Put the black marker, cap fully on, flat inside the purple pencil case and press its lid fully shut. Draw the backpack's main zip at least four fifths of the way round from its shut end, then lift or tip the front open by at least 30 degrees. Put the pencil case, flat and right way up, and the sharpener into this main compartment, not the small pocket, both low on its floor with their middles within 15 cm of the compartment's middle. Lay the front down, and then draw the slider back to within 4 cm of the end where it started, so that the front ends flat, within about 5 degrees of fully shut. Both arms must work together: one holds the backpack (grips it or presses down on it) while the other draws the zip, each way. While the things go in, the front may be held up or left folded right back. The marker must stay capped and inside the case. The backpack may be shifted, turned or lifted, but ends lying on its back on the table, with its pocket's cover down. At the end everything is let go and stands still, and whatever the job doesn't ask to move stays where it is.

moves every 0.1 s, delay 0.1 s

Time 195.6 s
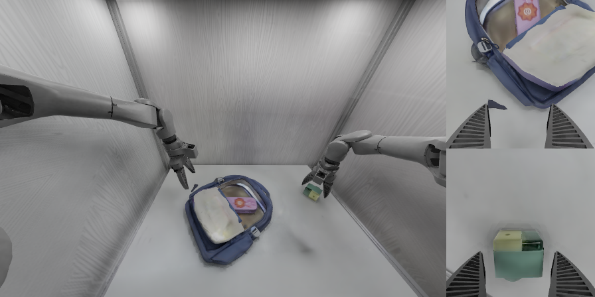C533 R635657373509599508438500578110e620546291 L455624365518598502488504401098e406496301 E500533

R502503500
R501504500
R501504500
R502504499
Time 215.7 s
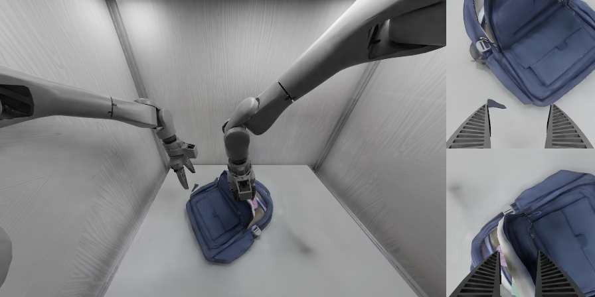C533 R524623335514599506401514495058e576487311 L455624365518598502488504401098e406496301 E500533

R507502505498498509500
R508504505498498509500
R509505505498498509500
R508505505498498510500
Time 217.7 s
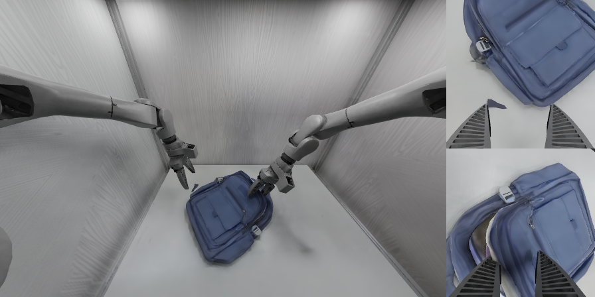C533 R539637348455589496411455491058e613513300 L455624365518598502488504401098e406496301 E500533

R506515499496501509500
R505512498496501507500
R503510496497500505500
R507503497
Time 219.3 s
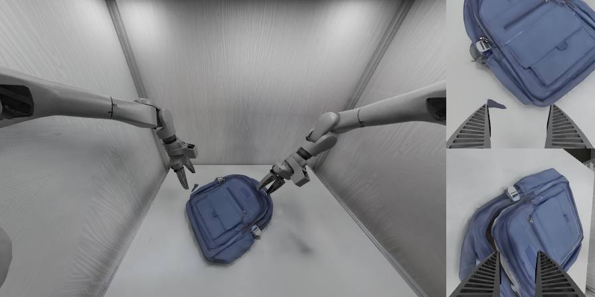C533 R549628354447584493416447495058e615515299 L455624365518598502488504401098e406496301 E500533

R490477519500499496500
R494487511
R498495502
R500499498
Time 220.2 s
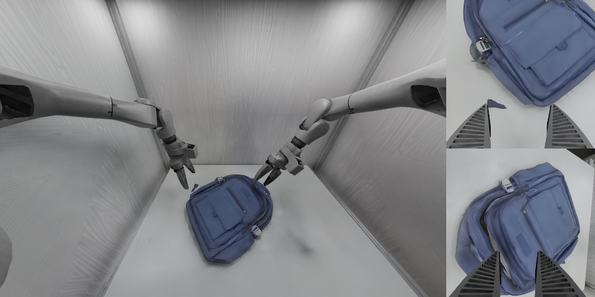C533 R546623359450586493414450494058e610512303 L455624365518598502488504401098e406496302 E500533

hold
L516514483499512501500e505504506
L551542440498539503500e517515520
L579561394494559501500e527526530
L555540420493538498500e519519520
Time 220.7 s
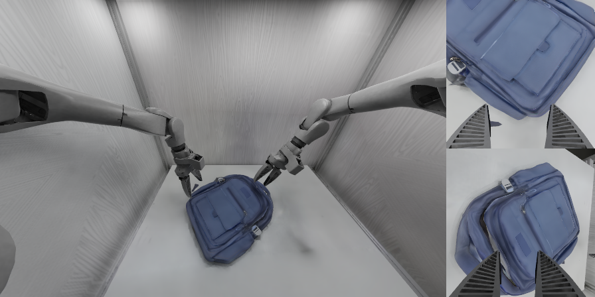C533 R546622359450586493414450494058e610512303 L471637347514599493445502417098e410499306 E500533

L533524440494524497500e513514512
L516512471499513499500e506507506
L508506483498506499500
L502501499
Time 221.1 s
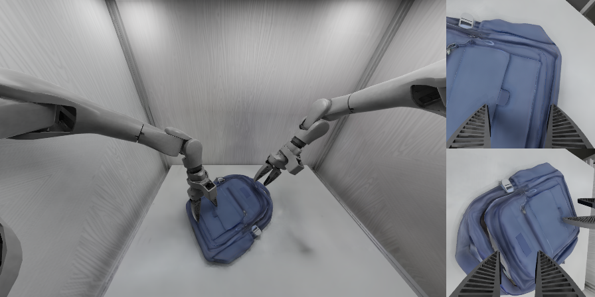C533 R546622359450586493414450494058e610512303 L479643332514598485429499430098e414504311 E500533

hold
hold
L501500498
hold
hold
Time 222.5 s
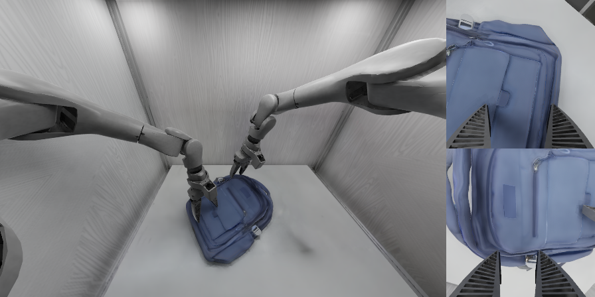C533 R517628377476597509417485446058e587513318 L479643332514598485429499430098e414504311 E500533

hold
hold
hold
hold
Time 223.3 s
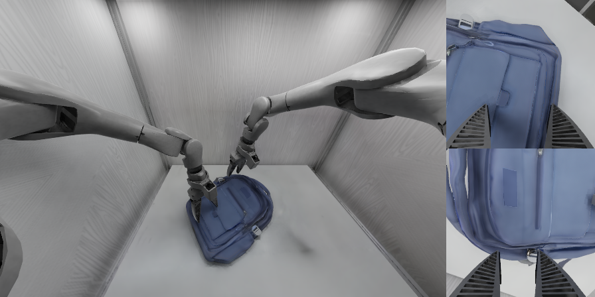C533 R511631384481597516415492447058e579520320 L480643332514598485428499430098e414504311 E500533

R464532506501503494500e457543508
R475525497499503496500e469532503
R490514494e487515500
R499505496
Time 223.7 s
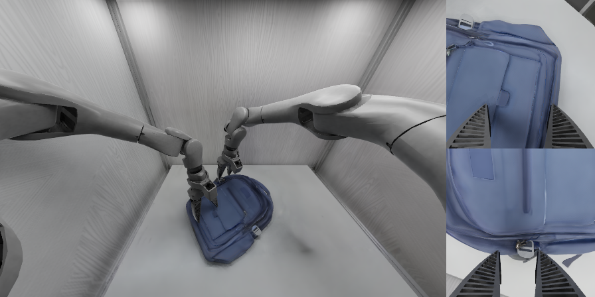C533 R501640386487597518413498450058e567531323 L480643332514598485428499430098e414504311 E500533

R501501499
hold
hold
R501500499500500500495 L500500500500500500494
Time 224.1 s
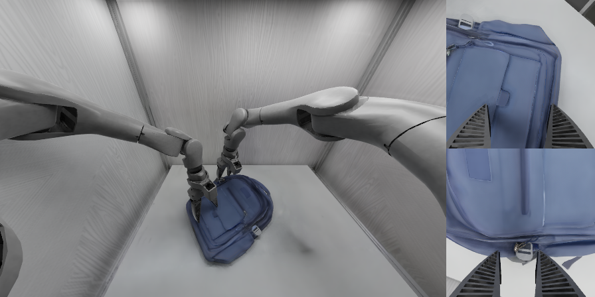C533 R501640386487597518413498451058e567532323 L480643332514598485428499430098e414504311 E500533

R500500499500500500495 L500500500500500500494
R500500500500500500490 L500500500500500500488
R500500501500500500490 L500500500500499500488
R500500501500500500490 L500500500500499500488
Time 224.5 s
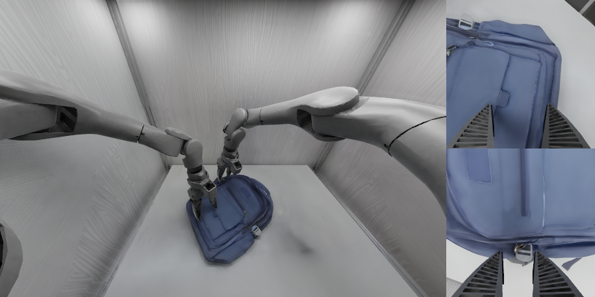C533 R501640386487597518413498451044e567532323 L480643332514598485428499430080e414504311 E500533

R500500499500499500490 L500500501500500500488
R500500499500499500490 L499500501500499500488
R501500500500500500490 L499500501500499500488
R501500501500500500492 L500500501500500500488
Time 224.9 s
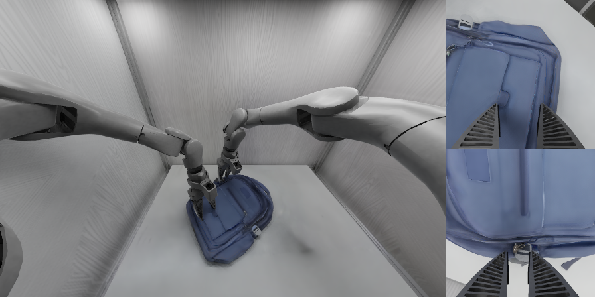C533 R501641385487597518413497450028e567532323 L480643332514598485428499430060e414504311 E500533

L500500500500500500488
L500500500500500500488
L500500500500500500488
L500500500500500500488
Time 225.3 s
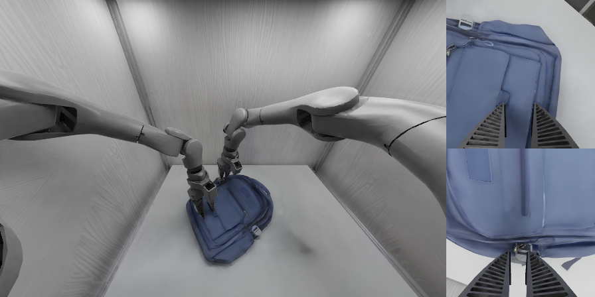C533 R501641385487597518413497450025e567532323 L480643332514598485428499430039e414504311 E500533

L500500500500500500488
L500500500500500500488
L500500500500500500488
L500500500500500500488
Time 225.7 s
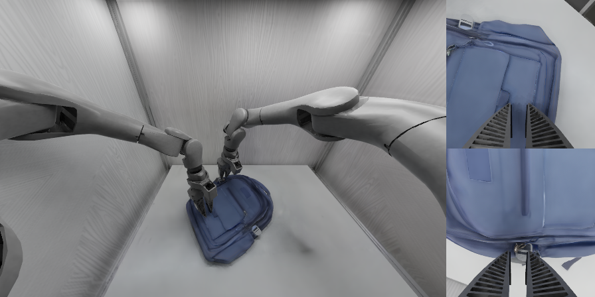C533 R501640386487597518413497450025e567532323 L480643332514598485428499430018e414504311 E500533

L500500500500500500490
L500500500500500500493
L500500500500500500495
hold
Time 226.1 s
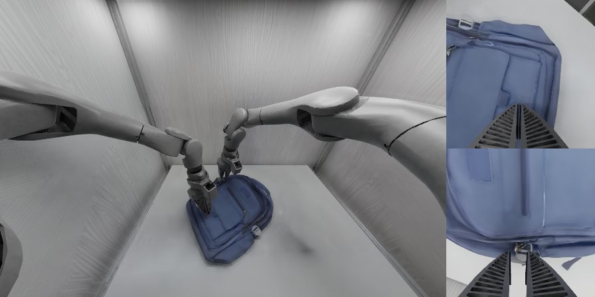C533 R501640386487597518413497450025e567532323 L480643332514598485428499430000e414504311 E500533

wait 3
R500502500 L501502500
R501504499 L501504500
R501505499 L501505500
R501504500 L501504500
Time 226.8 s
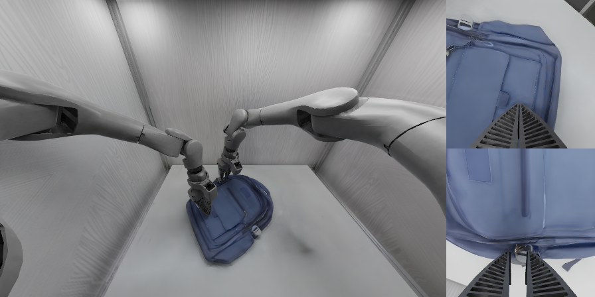C533 R501642385487598518414497450025e567532323 L480644332514598485428499430000e415505311 E500533

R501503501 L501503500
R500501502 L500504501
R500501502 L500504501
R501501502 L499504502
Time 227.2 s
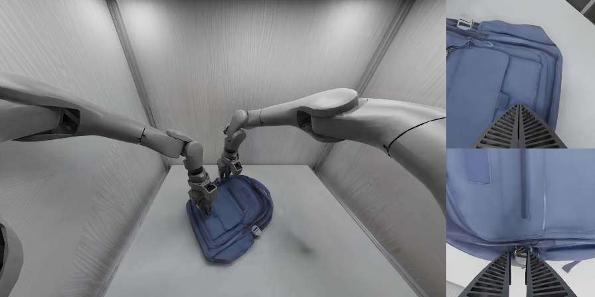C533 R501642385487598517414497450025e567533323 L480645331514598485429499430000e415505312 E500533

L499504502
L499504502
L500504501
L500504501
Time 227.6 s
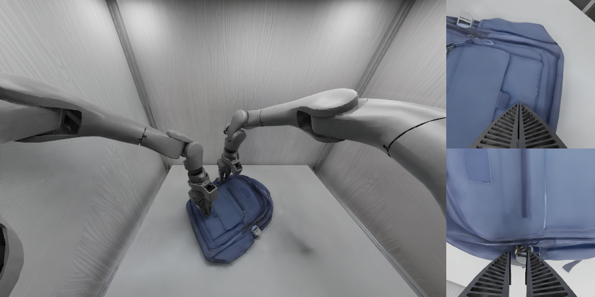C533 R501642385487597518413497450025e567533323 L480646332514598485429499430000e415506312 E500533

L499504501
L499504501
L500504500
L500504500
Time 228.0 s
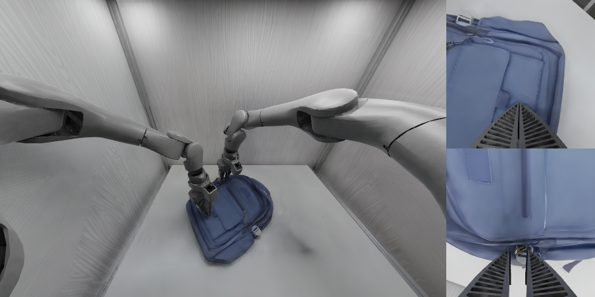C533 R501642385487597518413497450025e567533323 L480647332514598485429499430000e415506312 E500533

L499504500
L499504500
L499504500
L499504500
L499504500
L499504500
L499504500
L499503500
L499503500
L499504500
L499504500
R500502500 L499504500
R500503501 L498504500
R500504501 L497504500
R500503501 L497504500
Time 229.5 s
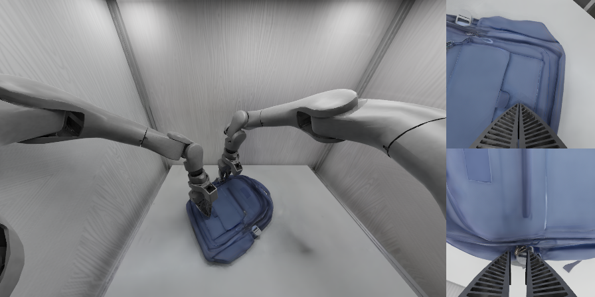C534 R502643386487597518413497450025e568533323 L481647332514598485429500430000e416507312 E500533

R500503500 L497505499
R500502500 L497505499
R499503501 L497504500
R499504501 L497504500
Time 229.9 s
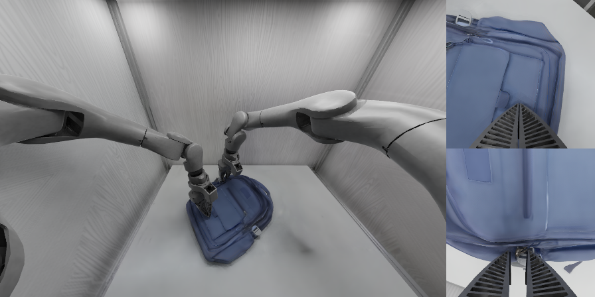C534 R502644386487597518413497450025e568534323 L481647332514598485429500430000e416507312 E500533

R500504500 L497505499
R500503500 L497505499
R499503500 L497504500
R499504500 L497504500
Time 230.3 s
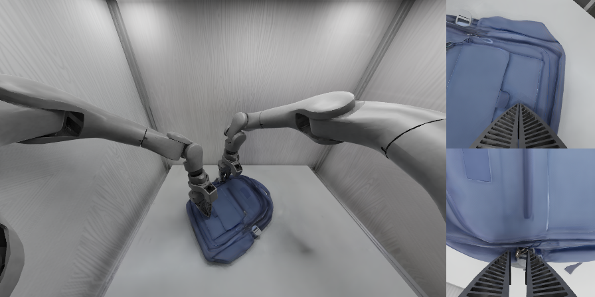C534 R502645386487597518413497450025e568534323 L481647332514598485429500430000e416507312 E500533

R499504501 L497505499
R499504501 L497505499
R500503500 L497504499
R500502500 L497504500
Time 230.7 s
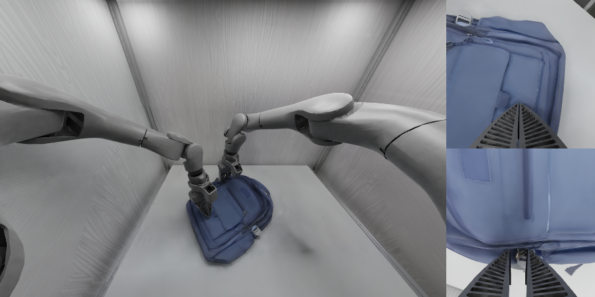C534 R502646386487597518413497450025e567535322 L481647332514598485429500430000e416507312 E500533

L497505500
L497505499
L497504499
L497504499
L497505500
L497505500
L497504499
R505500503500503500495 L497504499
R510499506499505500495 L497505500
R513499506498506501495 L497505500
R515499505498506501500 L497504499
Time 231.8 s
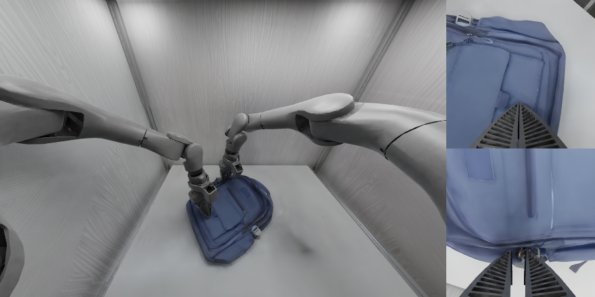C534 R504645388487597518411497455019e568535322 L481647332514598485429500430000e416507312 E500533

R510500502498504500500 L497504499
R511500503498505500500 L497505500
R512500503498506500500 L497505500
R515499504498506500500 L497504499
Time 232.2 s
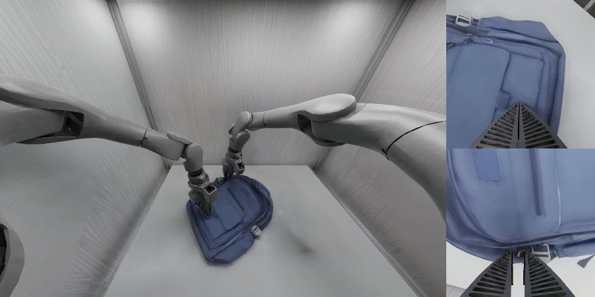C534 R508645390488598518408495462018e570536322 L481647332514598485429500430000e416507312 E500533

R515499505498506501500 L497504499
R516500504498507501500 L497505500
R516500502498507500500 L497505500
R516499503498507500500 L497504499
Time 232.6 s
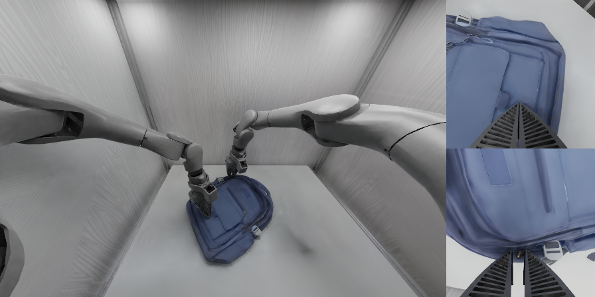C534 R514644391488598517405494470018e572536322 L481647332514598485429500430000e416507312 E500533

R515499504498507501500 L497504499
R516499503498507501500 L497505500
R516499502498507500500 L497505500
R516499503498507500500 L497504499
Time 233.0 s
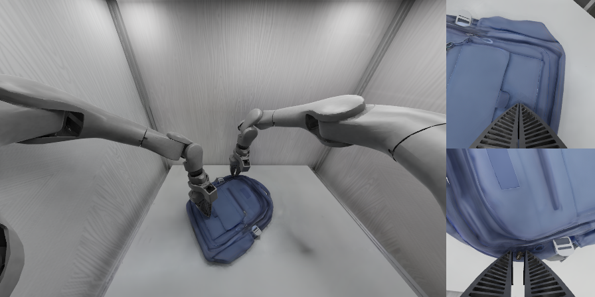C534 R520643393489598516402492479018e575536322 L481647332514598485429500430000e416507312 E500533

R515499504499506501500 L497504499
R516500501498510502500 L497505500
R516500499497515502500 L497505500
R511500500498510501500 L497504499
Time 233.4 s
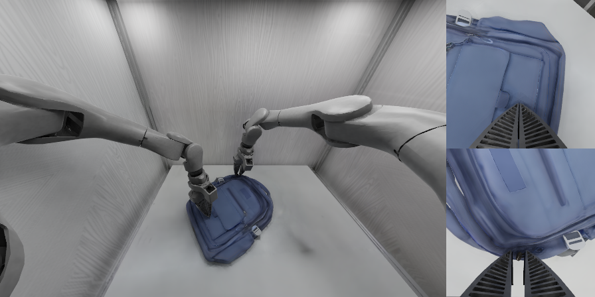C534 R525643393489598515401490494018e579536321 L481647332514598485429500430000e416507312 E500533

R509500500499511501500 L497504499
R510500499498515502500 L497505499
R512499499498517503500 L497505500
R513498499498517503500 L497504500
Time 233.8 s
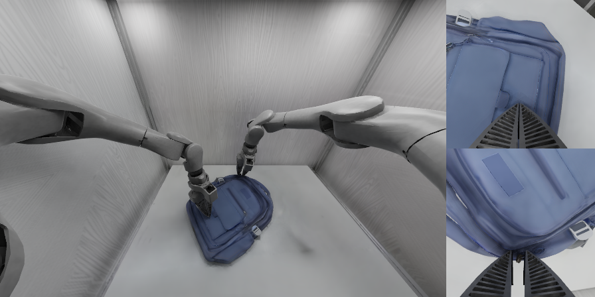C534 R529643392490598514402488513018e584536319 L481647332514598485429500430000e416507312 E500533

R512498499498518502500 L497504499
R511497499498518502500 L497505499
R510496498498517503500 L497505500
R510496497498517503500 L497504500
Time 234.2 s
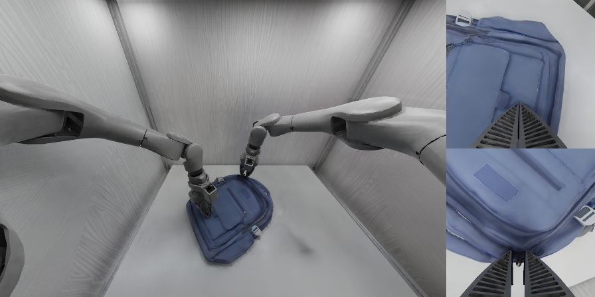C534 R534644391490599513408486537018e591536317 L481647332514598485429500430000e416507312 E500533

R510496496498518502500 L497504499
R509496496499518502500 L497505499
R508497496499517502500 L497505500
R508497494498517503500 L497504500
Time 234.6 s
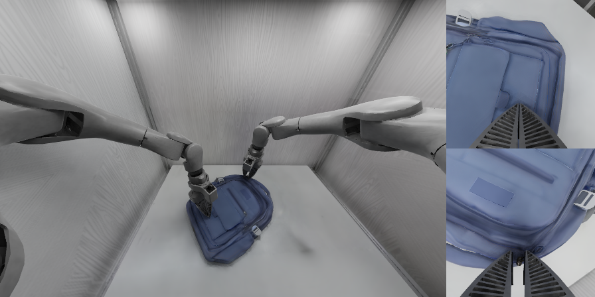C534 R537644388491599513421485559018e596536314 L481647332514598485429500430000e416507312 E500533

R507497494498518503500 L497504499
R508497494499518502500 L497505499
R508497492499514501500 L497505500
R508497491499510501500 L497504500
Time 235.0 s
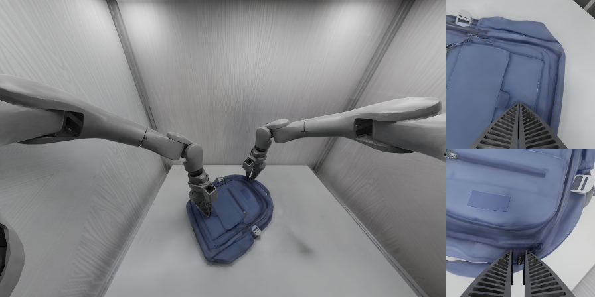C534 R540644384492599512437485576018e601535312 L481647332514598485429500430000e416507312 E500533

R508497491499509501500 L497504499
R508498491499509501500 L497505499
R508498490499507501500 L497505500
R508499489499505501500 L497504500
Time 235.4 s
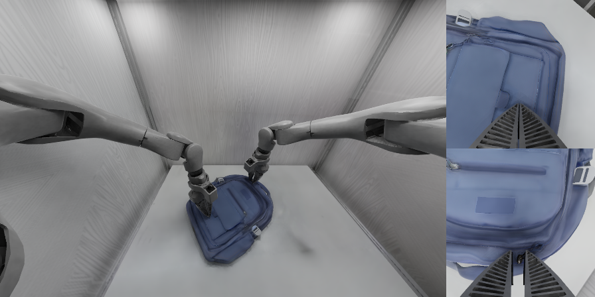C534 R543644380492599512446486583018e605535309 L481647332514598485429500430000e416507312 E500533

R508499489499505501500 L497504499
R507499491499504500500 L497505499
R506499490499504500500 L497505500
R505499488499504500500 L497504500
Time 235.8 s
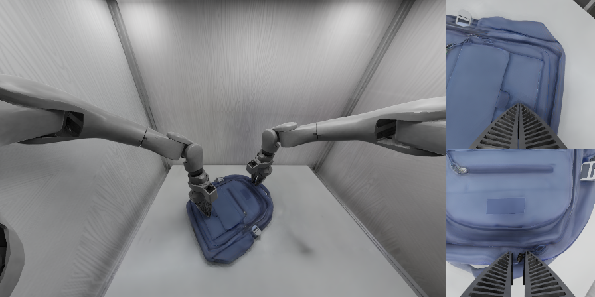C534 R546644376493599511451487586018e608534307 L481647332514598485429500430000e416507312 E500533

R505499487499504501500 L497504499
R505499488499504501500 L497505499
R505499487499505501500 L497505500
R505499487499505501500 L497504500
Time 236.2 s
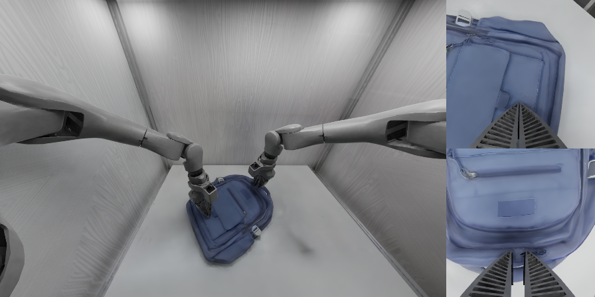C534 R548645371493599511456487589018e611534304 L481647332514598485429500430000e416507312 E500533

R505499486498504501500 L497504499
R505500486498504501500 L497505499
R505500486498504501500 L497505500
R505501486498504501500 L497504500
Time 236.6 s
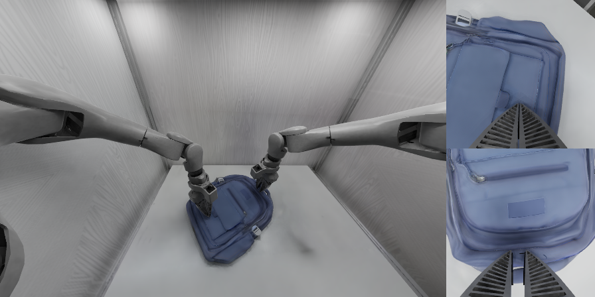C534 R550645365492599509461488591018e614534301 L481647332514598485429500430000e416507312 E500533

R505501486498504501500 L497504499
R505501485498504501500 L497505499
R505501485497504501500 L497505500
R504501485497504502500 L497504500
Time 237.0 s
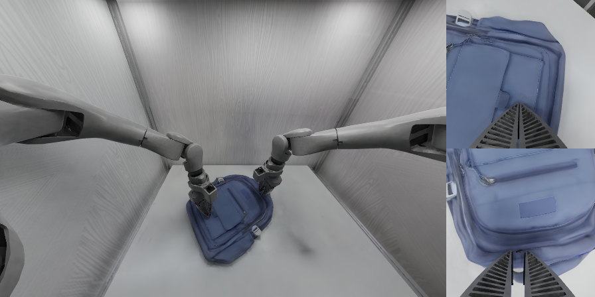C534 R553646360492599507466490594018e617534298 L481647332514598485429500430000e416507312 E500533

R504501485498504502500 L497504499
R504501485498505501500 L497505499
R504500485498505501500 L497505500
R504500486498504502500 L497504500
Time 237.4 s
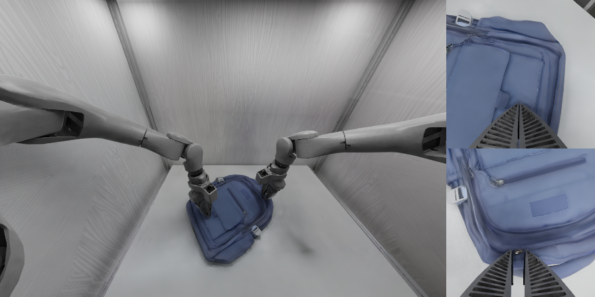C534 R555647354491599506472492596018e620535295 L481647332514598485429500430000e416507312 E500533

R503500486497504502500 L497504499
R502500488498503501500 L497505499
R500501487498506501500 L497505500
R500501486497511502500 L497504500
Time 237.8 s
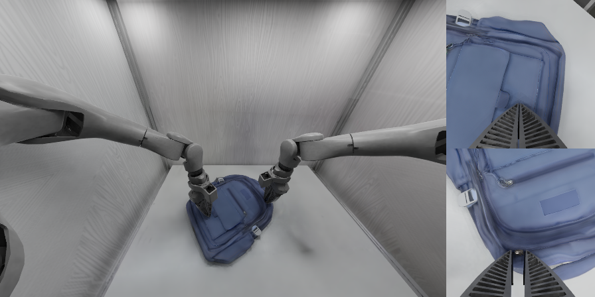C534 R557647349490599503478495597018e622535292 L481647332514598485429500430000e416507312 E500533

R500501487497511502500 L497504499
R500502487497513501500 L497505499
R499503487497516501500 L497505500
R499503488497516501500 L497504500
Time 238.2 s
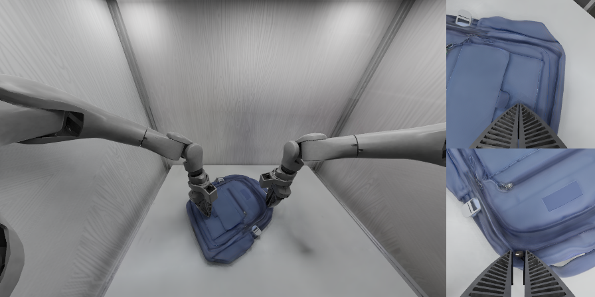C534 R557647345489599502498498600018e623537290 L481647332514598485429500430000e416507312 E500533

R499503488497515501500 L497504499
R497504488496516501500 L497505499
R495504487496517501500 L497505500
R495505486496517500500 L497504500
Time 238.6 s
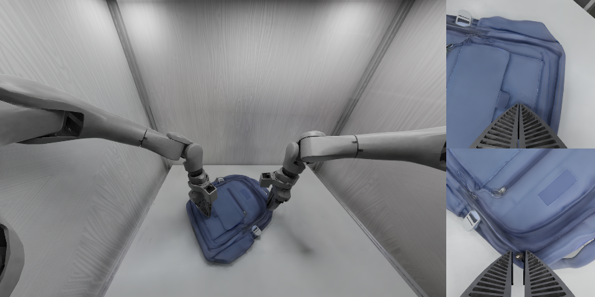C534 R556648342488599501522501598018e622540291 L481647332514598485429500430000e416507312 E500533

R494506485495517500500e495506507 L497504499
R493506486495517500500e494504508 L497505499
R493503492497517500500 L497505500
R492503492497518500500 L497504500
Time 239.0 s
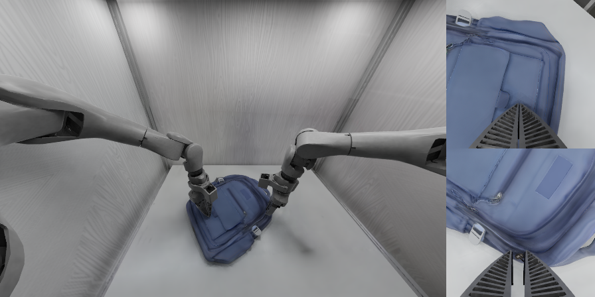C534 R553649337487599500546506589018e620543293 L481647332514598485429500430000e416507312 E500533

R492505489495518500500 L497504499
R491505490495517500500e497494506 L497505499
R490503493496517501500e499489505 L497505500
R485495506500514501500 L497504500
